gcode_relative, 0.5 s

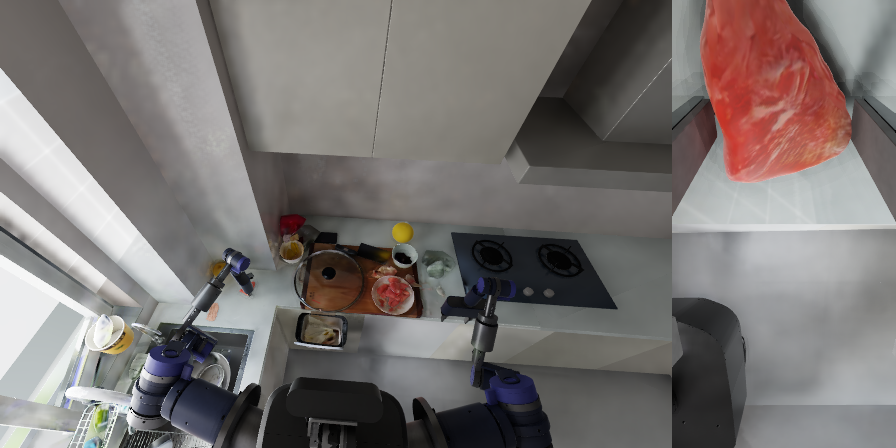R 416 -480 126, 0 0 -100, 0 -100 0, 90. L 535 479 22, 0 0 -100, -69 -72 0, 56. Camera -87 -4 1311, 64 4 -77, 7 -100 1

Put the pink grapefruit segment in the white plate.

T2 G91 G1 X-2.2 Y1.6 Z27.2 A0.0 B0.0 C0.0 S54.6
